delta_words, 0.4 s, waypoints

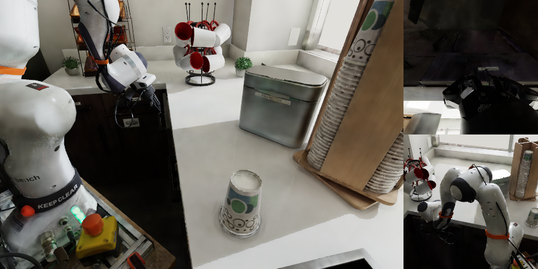R -201 466 888, 43 90 8, -19 1 98, 30. Camera 407, 0 55 83, 100 0 0

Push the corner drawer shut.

R right 14 down 7 away 12 ccw 1 tipleft 1 close 1
